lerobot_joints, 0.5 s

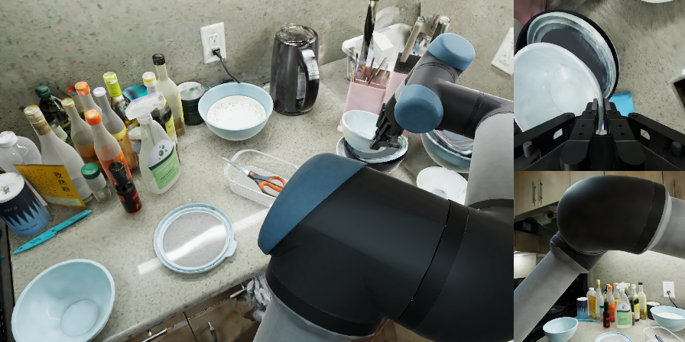R joints -235 -48 63 -108 -75 63, 609 -516 144, 24 10 -97, -87 46 -16, 6. Camera 143 2 766, 60 -26 -76, -39 -92 0
{"j1.pos": -234.5, "j2.pos": -48.4, "j3.pos": 63.4, "j4.pos": -108.2, "j5.pos": -75.3, "j6.pos": 62.8, "grip.pos": 7}

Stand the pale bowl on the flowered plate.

{"j1.pos": -227.9, "j2.pos": -55.8, "j3.pos": 64.3, "j4.pos": -105.7, "j5.pos": -77.4, "j6.pos": 67.1, "grip.pos": 0}
